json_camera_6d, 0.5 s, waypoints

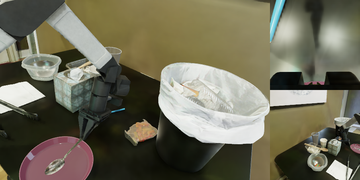R -171 152 551, -27 93 25, 89 34 -31, 8. Camera 474, 15 -83 -53
{"arm": {"position": [-0.171, 0.152, 0.551], "rotation": [0.368, -0.139, 0.919, 0.890, 0.338, -0.305], "gripper": 0.008}}

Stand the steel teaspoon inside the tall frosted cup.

{"arm": {"position": [-0.159, 0.091, 0.530], "rotation": [0.384, -0.191, 0.903, 0.894, 0.321, -0.313], "gripper": 0.000}}
